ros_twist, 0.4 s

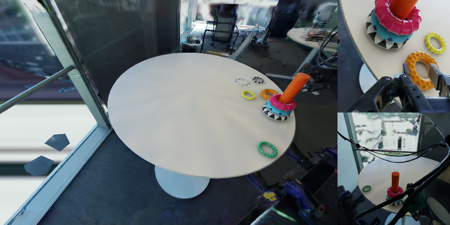R 446 -261 80, 27 72 -64, 92 0 39, 35. Camera 279 494 462, 60 -34 -72, -50 -87 0

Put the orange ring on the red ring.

twist: {linear: {x: 0.062, y: -0.003, z: -0.051}, angular: {x: 0.28, y: 0.53, z: -0.51}}
gripper: {position: 0.036}
